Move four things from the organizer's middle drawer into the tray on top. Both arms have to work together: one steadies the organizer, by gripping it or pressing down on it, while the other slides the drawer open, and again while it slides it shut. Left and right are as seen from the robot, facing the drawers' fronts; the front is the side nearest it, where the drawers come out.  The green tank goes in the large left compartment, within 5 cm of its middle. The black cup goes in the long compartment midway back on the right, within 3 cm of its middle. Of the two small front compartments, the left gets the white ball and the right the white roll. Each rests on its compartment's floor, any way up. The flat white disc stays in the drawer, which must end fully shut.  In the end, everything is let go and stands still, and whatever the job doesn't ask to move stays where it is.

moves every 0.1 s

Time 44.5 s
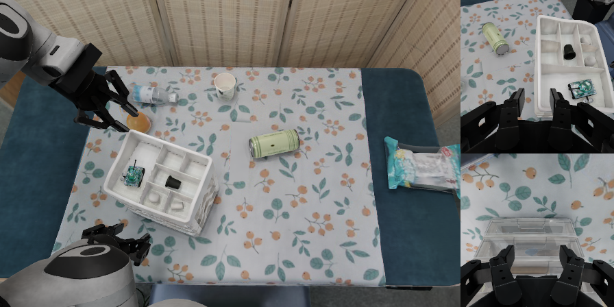C567 R444677276517588544406500535059e527555217 L444643332555581478463500407034e433555234

L501499503
L501499503
L501499502
hold
hold
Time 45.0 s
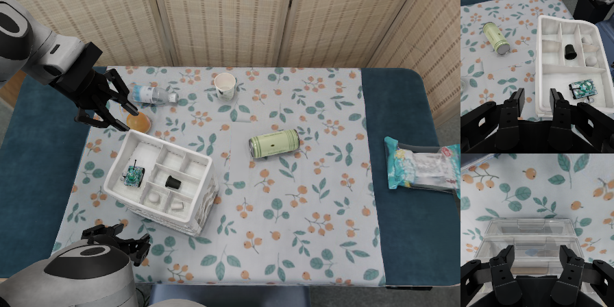C567 R444677276516588544406500535059e527555217 L445642332555581479464500407034e433555234

hold
hold
hold
hold
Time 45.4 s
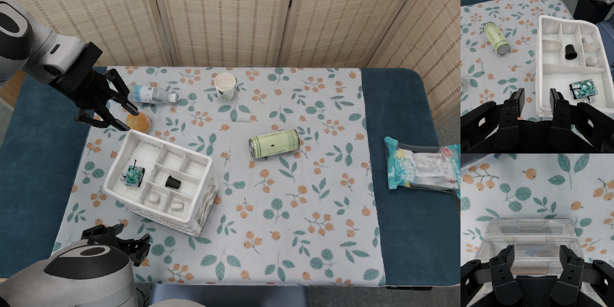C567 R444677276516588544406500535059e527555217 L445642333555581479464500407034e433555234

hold
hold
hold
hold
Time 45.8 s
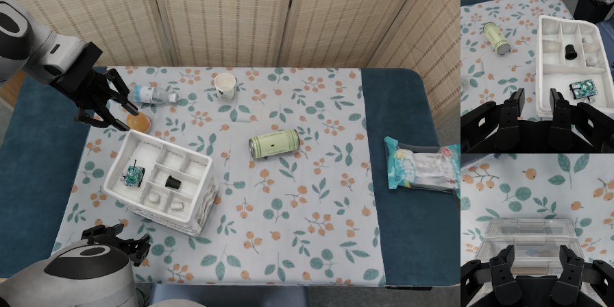C567 R444677276516588544406500535059e527555217 L445642333555581479464500407034e433555234

hold
hold
hold
hold
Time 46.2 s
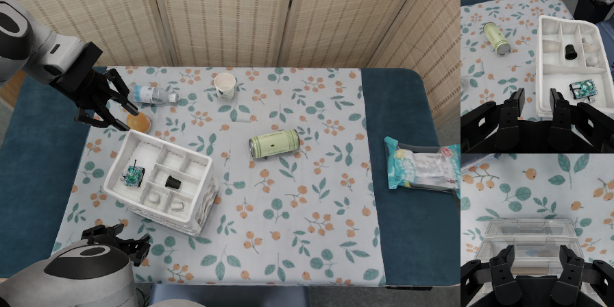C567 R444677276516588544406500535059e527555217 L445642333555581479464500407034e433555234

done
